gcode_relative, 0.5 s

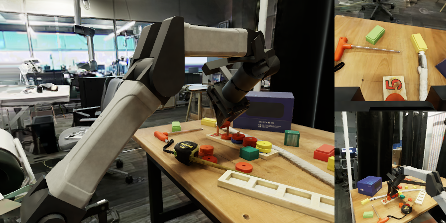R 504 109 65, 17 75 -64, 98 -7 17, 33. Camera 14 -326 234, 54 82 -20, 83 -55 -2

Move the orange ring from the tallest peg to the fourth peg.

G91 G1 X0.3 Y-0.2 Z-1.2 A0.0 B0.2 C0.0 S18.3
